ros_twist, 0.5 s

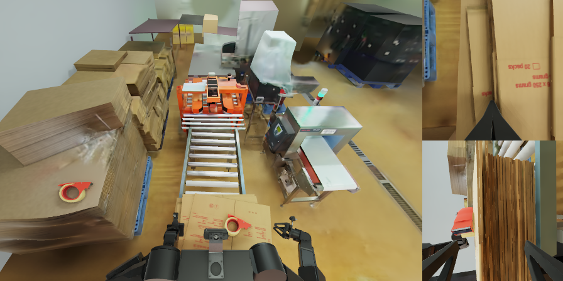R 235 -424 973, 45 87 -21, -1 -23 -97, 77. L 260 207 964, 59 -10 -80, -7 -99 7, 0. Camera -73 45 2155, 67 -4 -74, -2 -100 3

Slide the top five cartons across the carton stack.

right_twist: {linear: {x: 0.000, y: 0.000, z: 0.000}, angular: {x: 0.00, y: 0.00, z: 0.00}}
right_gripper: {position: 0.077}
left_twist: {linear: {x: -0.001, y: -0.052, z: 0.000}, angular: {x: -0.01, y: 0.00, z: -0.01}}
left_gripper: {position: 0.000}
